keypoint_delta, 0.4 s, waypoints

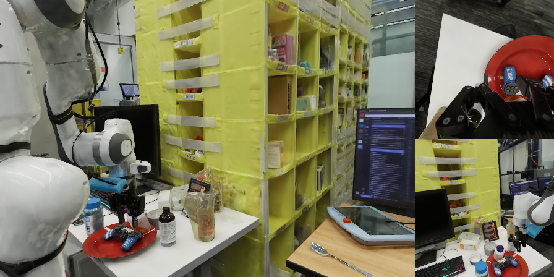R -278 375 787, 2 100 -1, -90 2 43, 56. Camera 496, -1 13 99, 100 4 0

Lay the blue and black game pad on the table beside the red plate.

R472532528492502504500500501
